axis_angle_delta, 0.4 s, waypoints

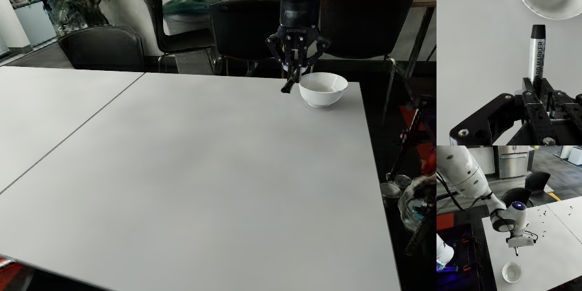R 475 -115 136, -1 -4 -100, -97 25 0, 15. Camera 462 493 405, 26 -75 -61, -96 -27 -8

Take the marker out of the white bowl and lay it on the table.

position: 3.8 5.0 -8.8; rotation: 0.97 -0.24 -0.04 4.2; gripper: 0.0
